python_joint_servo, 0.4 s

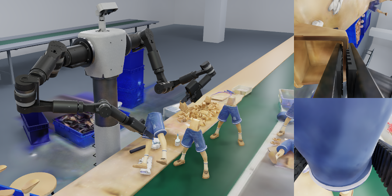R joints -32 32 14 -107 69 33 -22, 531 -294 277, 52 56 -64, 85 -44 30, 63. L joints -118 -97 89 -93 -62 125 -24, 467 216 283, -33 -78 -53, -9 -53 85, 3. Camera 1326 -1485 1000, -52 78 -34, 83 56 0
right.servo_j([-0.560, 0.556, 0.252, -1.869, 1.207, 0.568, -0.383])
right.gripper.move(0.063)
left.servo_j([-2.052, -1.694, 1.547, -1.615, -1.085, 2.175, -0.413])
left.gripper.move(0.003)

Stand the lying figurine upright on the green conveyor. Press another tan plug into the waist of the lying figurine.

right.servo_j([-0.622, 0.602, 0.285, -1.703, 1.810, 0.400, -1.223])
right.gripper.move(0.023)
left.servo_j([-2.049, -1.741, 1.542, -1.582, -1.209, 2.077, -0.230])
left.gripper.move(0.000)
